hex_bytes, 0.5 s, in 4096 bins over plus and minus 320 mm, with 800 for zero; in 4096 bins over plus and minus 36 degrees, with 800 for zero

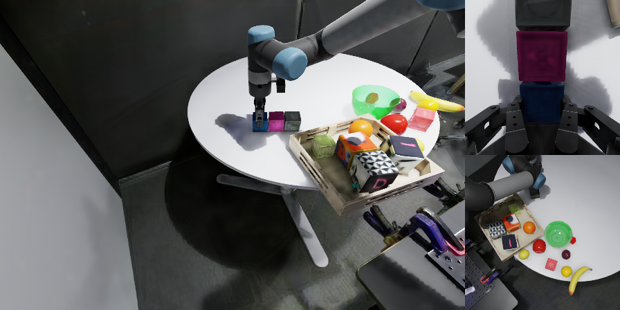R 60 505 676, 0 100 0, -10 0 -100, 42. Camera 548, -6 71 70, 100 8 0

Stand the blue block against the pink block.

8077FB7E8800800800324
